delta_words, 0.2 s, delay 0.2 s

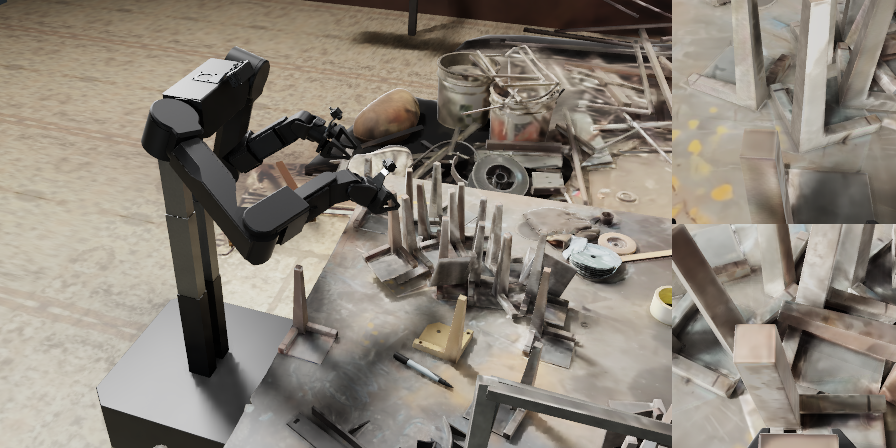R 155 1025 1593, 73 58 36, 44 1 -90, 21. L 43 1025 1889, 86 41 -30, -32 0 -95, 63. Camera 1234, 0 56 83, 100 0 0

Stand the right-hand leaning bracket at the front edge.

R left 65 down 12 away 77 tipnear 3 ccw 20 tipleft 3 close 21 L right 0 open 1
